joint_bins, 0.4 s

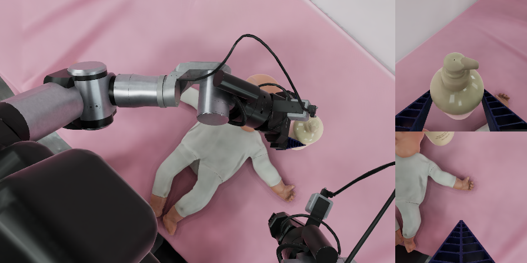R joints -11 -85 16 -131 -74 64 -56, 307 -281 178, 29 21 -93, 24 -96 -14, 0. L joints -53 12 -37 -74 45 43 102, 500 -168 184, 44 -73 -52, -85 -52 0, 73. Camera 187 -105 1136, 13 13 -98, 69 -73 0

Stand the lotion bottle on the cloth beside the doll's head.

128 128 128 128 128 128 128 0 120 120 99 188 175 77 170 79
